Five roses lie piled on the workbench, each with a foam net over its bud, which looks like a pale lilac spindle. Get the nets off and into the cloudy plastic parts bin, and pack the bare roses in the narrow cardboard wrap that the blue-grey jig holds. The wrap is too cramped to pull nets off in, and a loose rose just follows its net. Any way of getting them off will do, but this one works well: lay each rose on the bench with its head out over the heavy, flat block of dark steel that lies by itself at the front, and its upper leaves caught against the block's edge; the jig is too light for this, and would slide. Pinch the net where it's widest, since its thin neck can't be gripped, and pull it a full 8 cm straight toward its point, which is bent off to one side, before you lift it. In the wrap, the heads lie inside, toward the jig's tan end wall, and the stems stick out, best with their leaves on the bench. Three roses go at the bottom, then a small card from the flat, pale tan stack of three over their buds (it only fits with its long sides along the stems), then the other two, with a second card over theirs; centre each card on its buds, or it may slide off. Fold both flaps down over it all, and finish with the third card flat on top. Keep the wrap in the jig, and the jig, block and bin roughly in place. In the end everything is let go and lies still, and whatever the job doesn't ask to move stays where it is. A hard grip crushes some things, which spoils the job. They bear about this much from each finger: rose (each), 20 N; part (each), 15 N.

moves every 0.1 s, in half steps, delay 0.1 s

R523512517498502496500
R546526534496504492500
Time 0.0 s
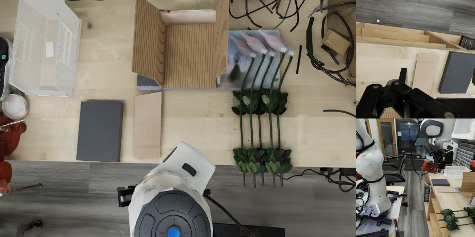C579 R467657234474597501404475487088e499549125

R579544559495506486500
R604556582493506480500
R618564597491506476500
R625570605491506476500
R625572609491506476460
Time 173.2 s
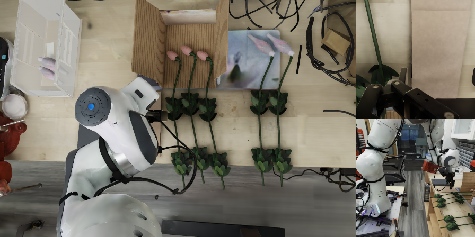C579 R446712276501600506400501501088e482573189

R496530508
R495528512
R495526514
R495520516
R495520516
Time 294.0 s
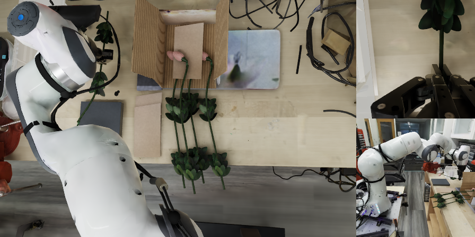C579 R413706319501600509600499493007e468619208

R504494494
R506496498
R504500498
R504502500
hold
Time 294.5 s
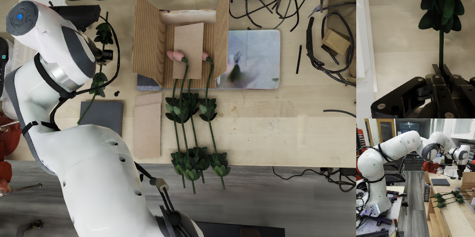C579 R414705318501600508600499494007e468617208

hold
R496500504
R496500506
R496500506
R498500506
R498500506
R498500506
R498500504
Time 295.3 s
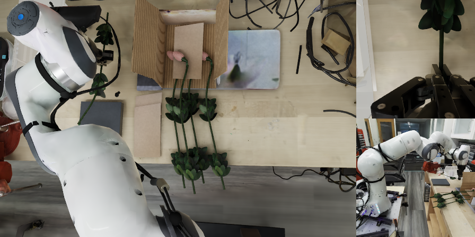C579 R414706318501600508600499494007e469616208

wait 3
R502468500504502500500
R506436496506506498500
R513390485510514496500
R523358473514522493500
R536338460518532491500
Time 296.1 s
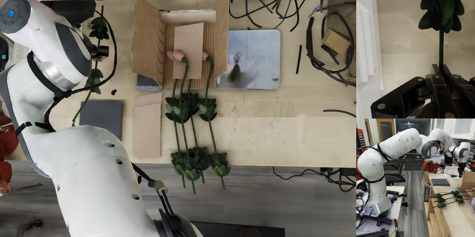C579 R412697319500599512600501492007e469610206

R550332450520538489500
R565336439520546491500
R577344433520552493500
R595360426520566499500
R609374421520576505500
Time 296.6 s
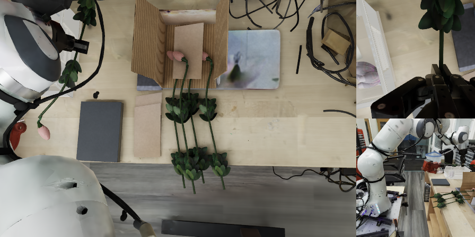C579 R417664315504597524595504469007e473585196

R621400417517588513500
R626420412515594521500
R626448410509598528500
R622466409507600534500
R618482409504600536500
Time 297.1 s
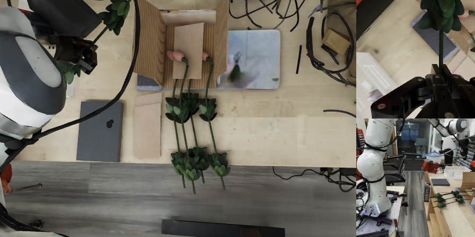C579 R437644304508595530560519422007e482564178

R612492409502600538500
R608502411500600538500
R604506413498600538500
R600512416496602536500
R599514418494602536500
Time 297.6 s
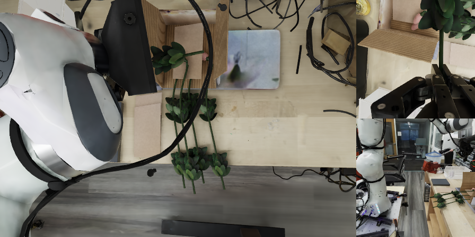C579 R457644292503597525500525403007e489555164

R595518420493602534500
R593522420491602532500
R589536420487602529500
R585546422485602525500
R579572425479600519500
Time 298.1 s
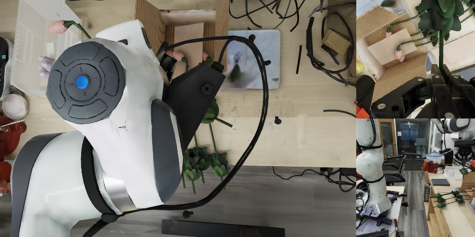C579 R474649280498598518439513422007e493552156

R571594425475600515500
R559620431470592507500
R549640438468586501500
R536656452470572497500
R527664467472560493500
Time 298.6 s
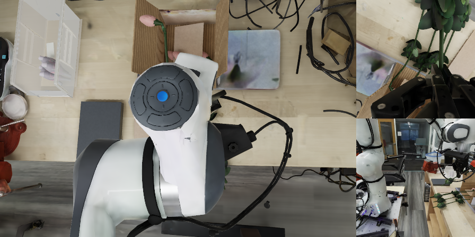C579 R485666268498600503408500460007e495553157

R519656485480544493500
R514646497486532493500
R510624506492520494500
R508606510496514494500
R505586514498510496500
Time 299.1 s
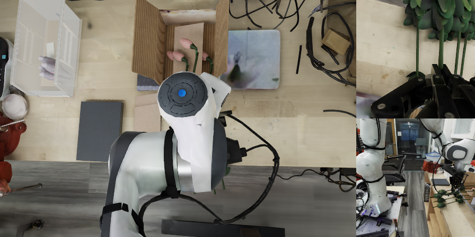C579 R487693264500600492402498480007e494559172

R503576516500508496500
R503550514500506496500
R503530512500506496500
R502514510500506496500
R502504508500506496500
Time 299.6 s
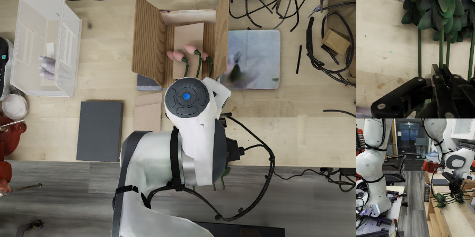C579 R487704265500600492402498482007e493563179

R502502506500504496500
R502504504
R502504504
R504506502
R504504502
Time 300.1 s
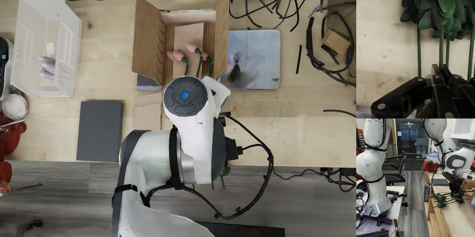C579 R486704266500600492401499484007e493564180

R506502500
R504500500
hold
hold
hold
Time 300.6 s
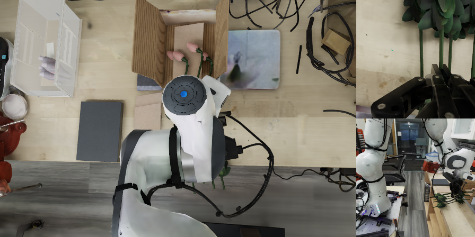C579 R487705266502600492401500484007e493564181

hold
R500504498
R500508498498502500500
R500514498
R500518498
R498516500
R498516502
R498518504
R498514504
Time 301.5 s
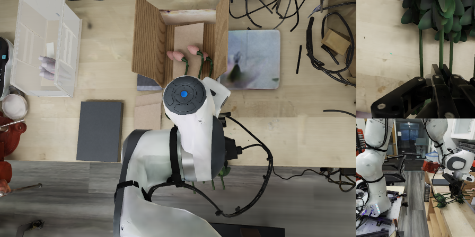C579 R487708266502600490401500484007e492565182

R498510506
R498506506
R498504506
R498502506
R498502506
R500502504
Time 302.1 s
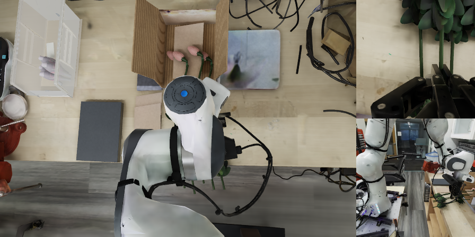C579 R487709266502600490401500484007e492566183

hold
hold
hold
hold
hold
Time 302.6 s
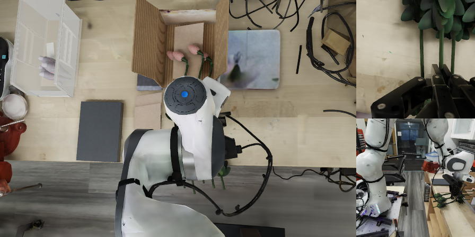C579 R487709267502600491401500484007e492566183

hold
R498500498500500502522
R498500498500500502522
R498500498500500502520
R498500498500500502511
hold
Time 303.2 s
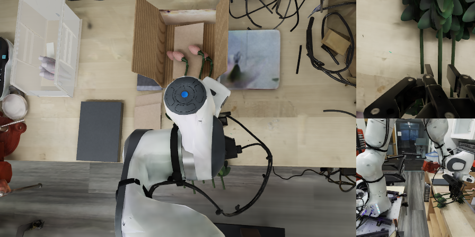C579 R487709267502600491401500484028e492566183

hold
hold
hold
hold
hold
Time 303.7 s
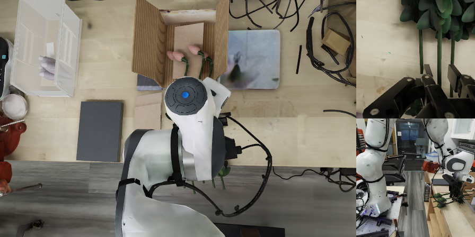C579 R487709266501600491401500485029e492566183

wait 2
R500466500
R500436502
R486394503
R474364499500502500500
R428386491502506500500
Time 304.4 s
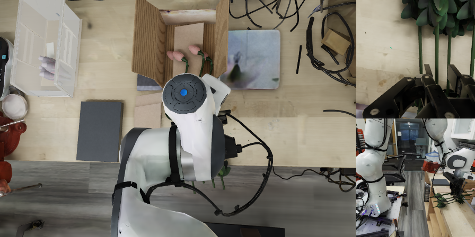C579 R486702268501600493401500485029e492564180

R385424481504512498500
R351472474504518498500
R339506469502520498500
R349532479504520498540
R362548494506520498540
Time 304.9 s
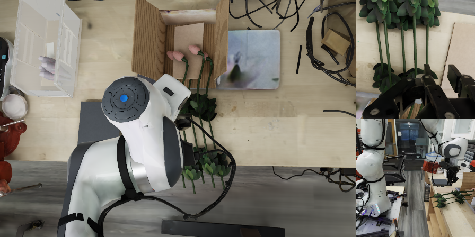C579 R463691265499600496401499490030e488560172

R398572510506520496540
R427590523506518496540
R461596532504512496539
R485596535502508494530
R499586534502506494521
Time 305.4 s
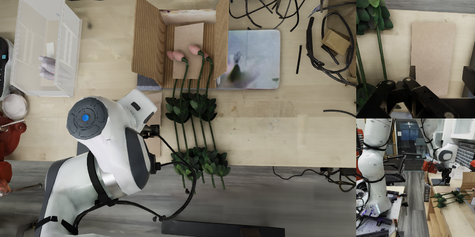C579 R445703264497600499400497498072e481564178

R503574530502504494512
R503550526502504494500
R503528522502504494500
R503512520502502494500
R503504518502502494500
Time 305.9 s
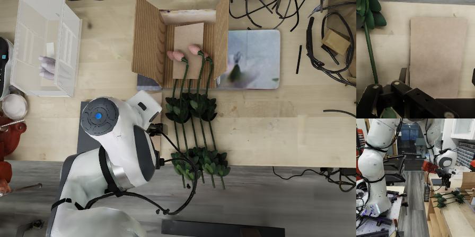C579 R445713266497600499400497499088e479570185

R503502516502502494500
R503504514502502494500
R503506512500502494500
R502506506
R502506502
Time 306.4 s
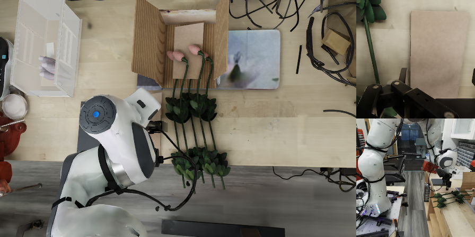C579 R445713268499600501400499500088e479571186

hold
hold
R500496498
R500496498
R500496498
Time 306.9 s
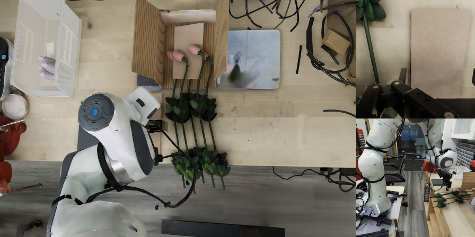C579 R445714269500600500400500500088e478572186

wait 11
R500508498
R498516498
R498518498
R498522498
R498528500
R500532502
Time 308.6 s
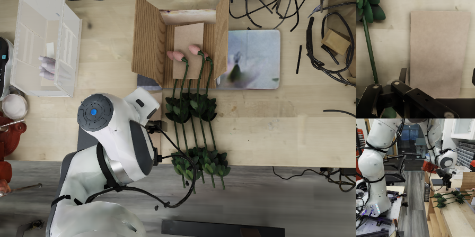C579 R445715268500600499400500500088e478572186

R500536504
R498536506
R496538508
R494532510
R495526512
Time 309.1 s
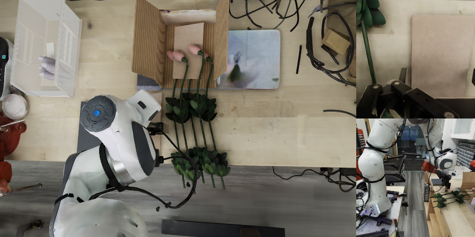C579 R445718267501600498400501500088e477573188

R495520514
R495516514
R497514512
R496510510
R496506506
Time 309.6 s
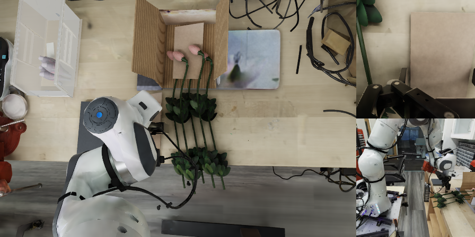C579 R445720268500600499400500500088e477575189

R498502504
hold
hold
hold
hold
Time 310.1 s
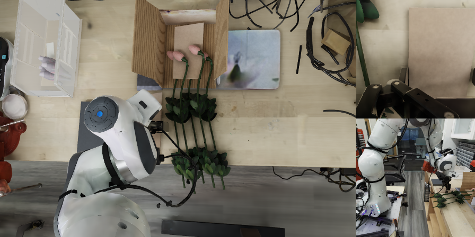C579 R445721269500600500400500500088e477575190

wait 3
R500500498500500500489
R500500498500500500489
R500500498500500500491
hold
hold
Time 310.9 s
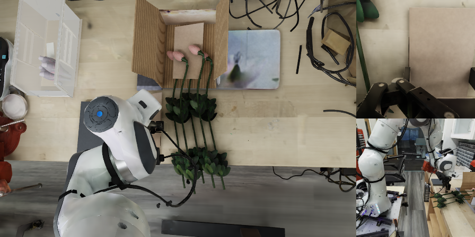C579 R445721269500600500400500500080e477575189

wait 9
R502494498
R502488498
R502460498
R502430498
R502432496
R504444492
R503462488
R503480488
R504486490
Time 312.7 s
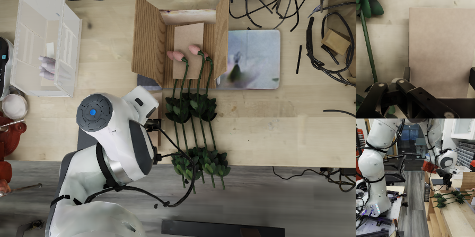C579 R444714269500600501400500500080e478572186

R504488492
R502486494
R502488496
R500492498
R500496498
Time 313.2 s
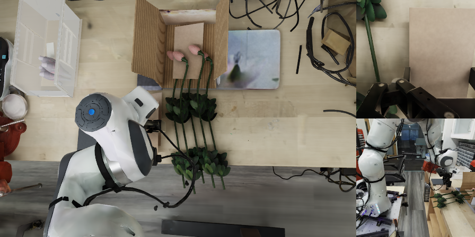C579 R445712268500600500400500500080e478571185

hold
hold
hold
hold
hold
hold
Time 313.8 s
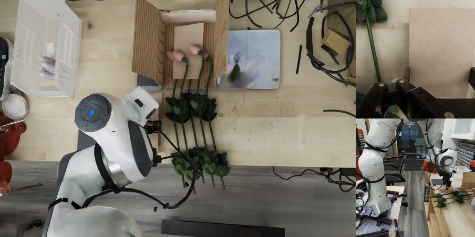C579 R445712268500600500400500500080e478570184

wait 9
R510470498
R520440491502500500500
R549402478504502500500
R576374461506504498500
R602358454506506498500
R618352451506508498500
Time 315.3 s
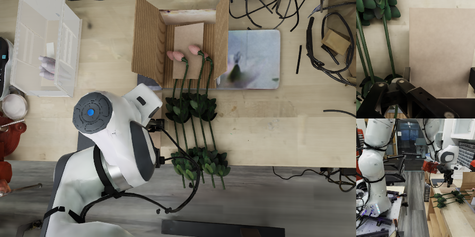C579 R450701268500600502400500501080e482565178

R623354477506510498500
R622360501504510498500
R604376546502510498500
R586392582502508496500
R557420624498506496500
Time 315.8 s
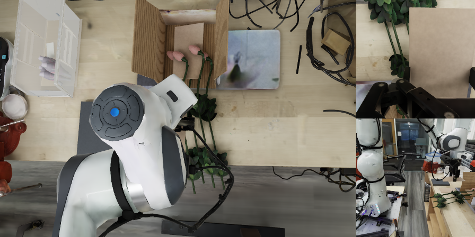C579 R471675270501600506400500508080e490555163

R539442652496504494500
R522478675492500496500
R510510692490496496500
R502548696488494501500
R496574696488494503500
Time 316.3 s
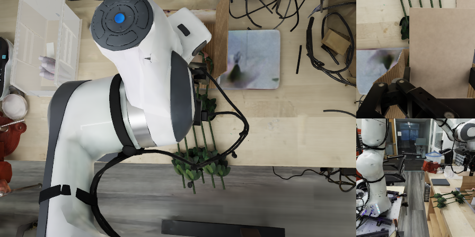C579 R477663293502600505400502508080e490562175

R495602666490494502500
R496616638492496504500
R498616598496498502500
R503610566
R506592542
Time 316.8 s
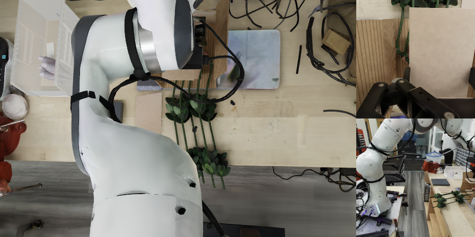C579 R475681316501600500400501504080e487584199

R505578532
R505566528
R507562524
R507544522
R507526520
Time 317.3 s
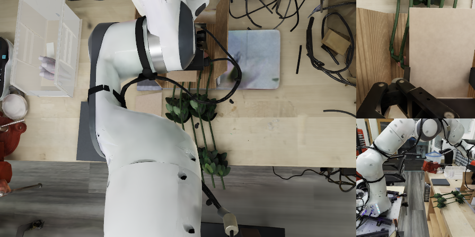C579 R475695318502600499400502504080e486593204

R507512520
R507504520
R507504518
R507506516
R507508514
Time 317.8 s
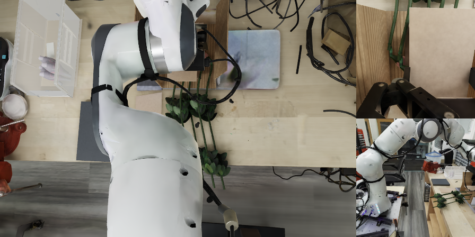C579 R475696319501600499400501504080e486594205

R507508512
R502506508
hold
hold
hold
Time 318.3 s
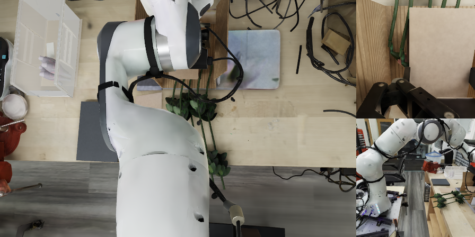C579 R476698321500600500400500505080e487596206

R502496498
R504498496
R504498496
R504498496
R504498496
R504498496
R504498496
R502498496
R502498496
R500498496
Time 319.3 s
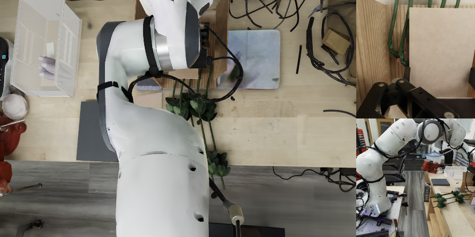C579 R476698321500600500400500505080e487596206

R500498496
R500498496
R500498496
R500498496498500500507
R500498496498500500507
R500498496498500500506
R500498496
R500498496
hold
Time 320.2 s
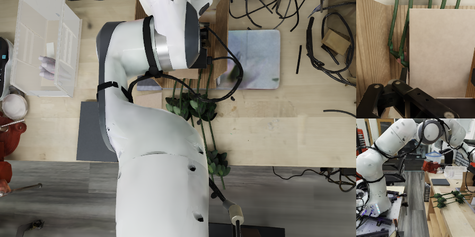C579 R476698321500600500400500505086e487596206

hold
hold
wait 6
R500490502
R500480502
R500472502
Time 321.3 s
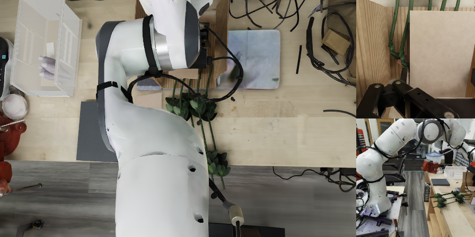C579 R476697320500600499400500505086e487595206

R500466502
R498446502
R498428502
R496402502500490504500
R492382500500480506500
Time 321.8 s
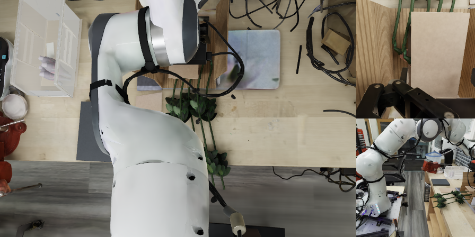C579 R476688320500600499400500504086e487592204

R484362501502458510500
R474350501503442514500
R450360502505424518500
R432376505507412518500
R398416508511406516500
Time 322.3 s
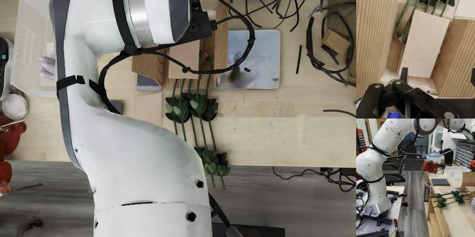C579 R470659319495600500405496468086e488586201

R372452514513406511500
R351494516514414505500
R341522521516420499500
R349548527518418493500
R363564536520412491500
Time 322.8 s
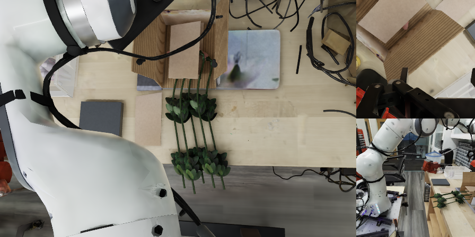C579 R446653318491600502433496426086e483586200

R424570545518410489500
R480570549516408489500
R524576549514422491500
R546582546510436496500
R538590534508460500500
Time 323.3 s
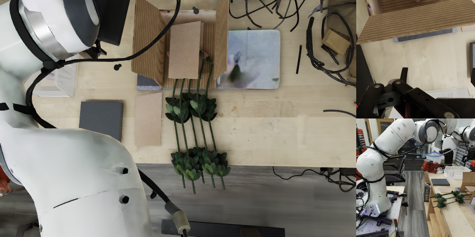C579 R437666321499600506485506401086e477594203

R525596525506476502500
R519570517504486504500
R519542511504492504500
R536514510504494504500
R556496510502496504500
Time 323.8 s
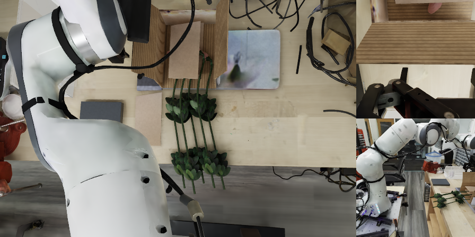C579 R443678322500600506494506400086e480596205

R576488507500496504500
R588484502498498502500
R590498496494498502500
R588512490492496502500
R576534489492496502500
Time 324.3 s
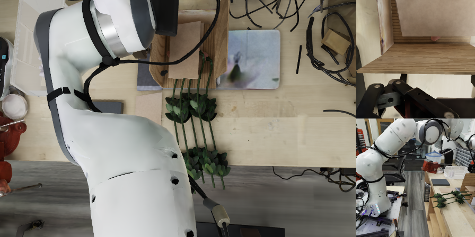C579 R458677324501600504494504400086e486594205

R566550489492496502500
R546558492494498504500
R530562497
R514560503
R506558510502498506500
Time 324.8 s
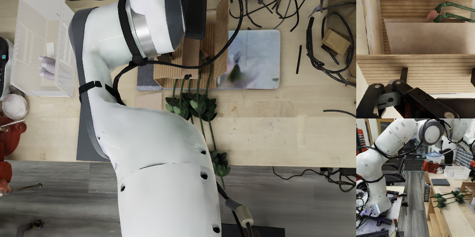C579 R470685321502600498494498400086e490595206

R501542514504498506500
R499528516504498506500
R497516516506498506500
R497512518506498504500
R497510516506498504500
